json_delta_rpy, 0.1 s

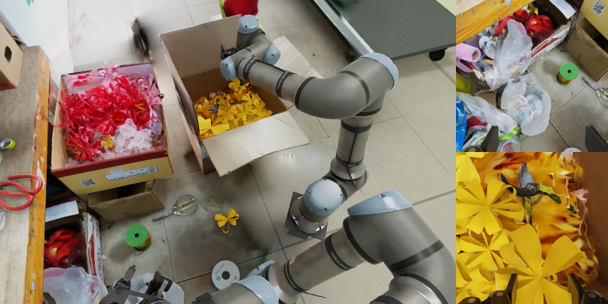R 455 -679 390, 9 -11 -99, 56 -81 14, 54. L 376 272 629, 49 -2 -87, -3 -100 0, 87. Camera 194 218 1299, 17 -48 -86, -94 -34 0

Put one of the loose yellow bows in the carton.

{"right": {"position": {"x": 4.0, "y": -8.1, "z": -18.8}, "rotation": {"roll": 0.0, "pitch": 0.0, "yaw": 0.2}, "grip": 0.16}, "left": {"grip": 1.00}}
